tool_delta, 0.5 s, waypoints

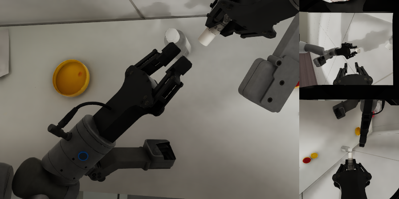R -55 544 231, -70 71 9, -66 -69 29, 18. L -110 517 180, 78 -15 61, -48 49 73, 29. Camera 701, -26 94 23, 96 27 0

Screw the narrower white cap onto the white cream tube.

R484478553527473446482 L500499500500500500501
